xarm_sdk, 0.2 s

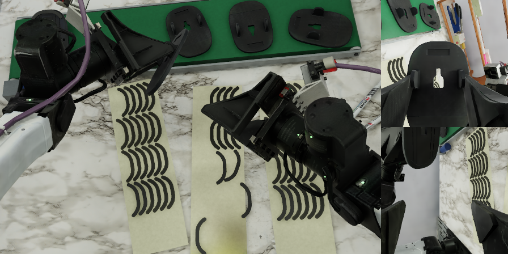R 291 17 191, 65 72 -26, 3 -36 -93, 87. L 408 134 198, 63 -75 -21, -23 -44 87, 65. Camera 4 0 852, 38 10 -92, 4 -99 -9
right.set_servo_cartesian([290.9, 17.4, 191.4, -105.4, -14.6, -37.9])
right.set_gripper_position(844)
left.set_servo_cartesian([408.5, 134.3, 197.9, 103.7, -27.0, 34.0])
left.set_gripper_position(631)

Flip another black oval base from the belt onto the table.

right.set_servo_cartesian([281.3, 19.9, 220.8, -95.9, -8.4, -45.7])
right.set_gripper_position(847)
left.set_servo_cartesian([401.5, 122.7, 219.4, 95.0, -16.1, 45.9])
left.set_gripper_position(493)
